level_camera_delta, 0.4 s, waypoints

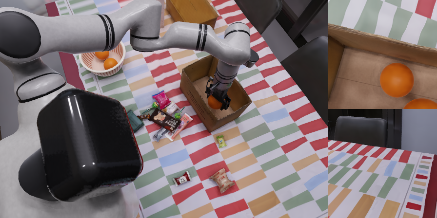R 308 679 -205, 55 57 61, 73 2 -68, 62. L 191 721 337, 8 100 1, 67 -5 -74, 59. Camera 829, 0 92 39, 100 0 0

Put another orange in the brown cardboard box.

L499538493500500500459
